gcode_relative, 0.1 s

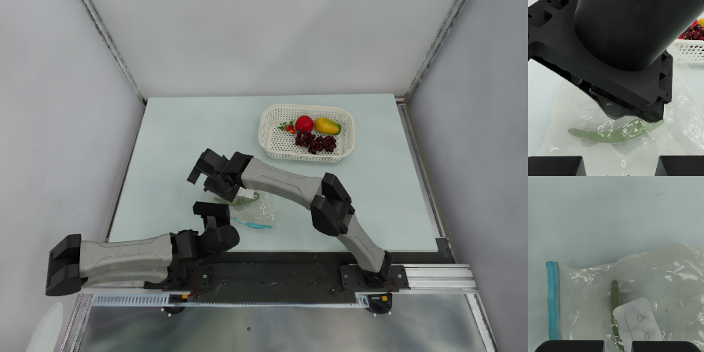R 240 144 101, 24 37 -90, 92 -38 8, 0. L 167 151 90, 89 -14 -44, -13 -99 5, 16. Camera -177 1 955, 50 3 -87, 0 -100 -3

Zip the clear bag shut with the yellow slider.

T1 G91 G1 X0.8 Y0.4 Z-1.2
T2 G91 G1 X-1.6 Y-0.4 Z0.8 A0.2 B-0.1 C-0.2 S24.9
